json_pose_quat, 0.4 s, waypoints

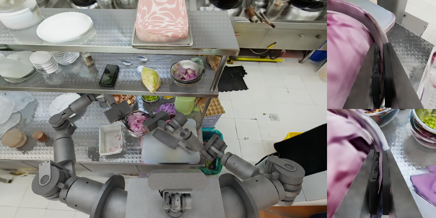R 509 141 161, 65 50 -58, 60 -80 -1, 3. L 416 270 166, -60 -47 -64, -61 79 0, 3. Camera -102 37 1184, 55 -1 -84, -1 -100 0
{"right": {"position": [0.509, 0.141, 0.161], "rotation": [0.150, -0.842, -0.280, -0.436], "gripper": 0.003}, "left": {"position": [0.416, 0.270, 0.166], "rotation": [0.400, 0.294, -0.857, 0.137], "gripper": 0.003}}

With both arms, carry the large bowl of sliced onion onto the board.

{"right": {"position": [0.397, 0.071, 0.161], "rotation": [0.168, -0.828, -0.320, -0.428], "gripper": 0.000}, "left": {"position": [0.291, 0.193, 0.169], "rotation": [0.396, 0.329, -0.844, 0.150], "gripper": 0.000}}
